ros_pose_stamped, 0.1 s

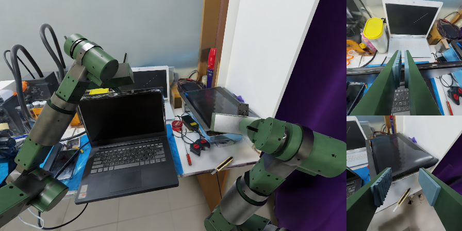R 511 -288 214, 79 -36 -50, -42 -91 0, 46. L 747 78 263, 76 -11 -65, -8 -99 8, 6. Base. Head -12 33. Camera 133 -12 509, 83 -17 -54, -20 -98 -1
right_pose: {position: {x: 0.5109, y: -0.2884, z: 0.2137}, orientation: {x: 0.846, y: -0.186, z: 0.488, w: 0.107}}
right_gripper: {position: 0.0458}
left_pose: {position: {x: 0.7466, y: 0.0779, z: 0.2631}, orientation: {x: 0.907, y: -0.018, z: 0.417, w: 0.053}}
left_gripper: {position: 0.0056}
base: {forward: 0.0000, left: 0.0000, turn_left: 0.000}
head: {pan: -0.210, tilt: 0.574}

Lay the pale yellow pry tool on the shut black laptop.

right_pose: {position: {x: 0.5109, y: -0.2884, z: 0.2137}, orientation: {x: 0.846, y: -0.187, z: 0.488, w: 0.108}}
right_gripper: {position: 0.0457}
left_pose: {position: {x: 0.7357, y: 0.0781, z: 0.2645}, orientation: {x: 0.906, y: -0.019, z: 0.420, w: 0.055}}
left_gripper: {position: 0.0050}
base: {forward: 0.0000, left: 0.0000, turn_left: 0.001}
head: {pan: -0.207, tilt: 0.574}
